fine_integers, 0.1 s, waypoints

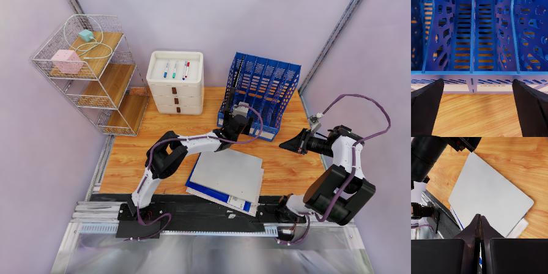R 250 -303 189, 55 73 -40, 24 -59 -77, 0. L 420 -138 120, 89 -32 -32, -33 -94 3, 80. Camera -114 11 860, 51 2 -86, 2 -100 -1
24964,-30264,18895,-20646,652,-7824,0,42040,-13793,12033,23611,-3794,16781,8028

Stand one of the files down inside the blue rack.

24963,-30264,18894,-20630,666,-7691,0,40936,-13256,12064,24007,-4443,16597,8030
